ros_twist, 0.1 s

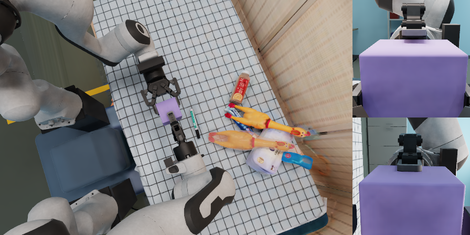R 421 -16 235, -1 100 -1, 0 1 100, 85. L 422 15 235, 0 -100 1, -100 0 0, 66. Camera 389 -134 936, 7 15 -99, 93 -38 1

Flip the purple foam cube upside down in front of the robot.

right_twist: {linear: {x: -0.004, y: -0.008, z: -0.010}, angular: {x: -0.01, y: -0.03, z: 0.02}}
right_gripper: {position: 0.085}
left_twist: {linear: {x: 0.000, y: 0.000, z: 0.000}, angular: {x: 0.00, y: 0.00, z: 0.00}}
left_gripper: {position: 0.026}
